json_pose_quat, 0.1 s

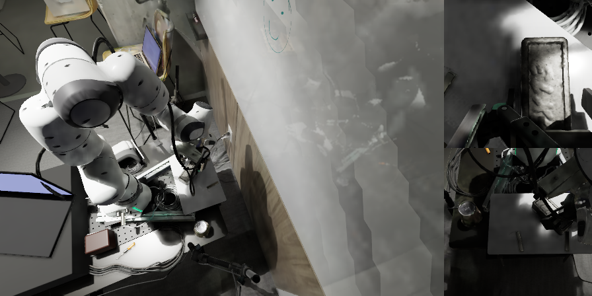R 272 42 82, -36 -29 -89, -65 76 2, 74. Camera 277 -404 1019, 17 47 -87, 94 -33 0
{"arm": {"position": [0.272, 0.042, 0.082], "rotation": [0.226, 0.341, -0.909, 0.075], "gripper": 0.074}}

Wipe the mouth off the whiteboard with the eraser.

{"arm": {"position": [0.271, 0.038, 0.079], "rotation": [0.218, 0.339, -0.912, 0.080], "gripper": 0.034}}
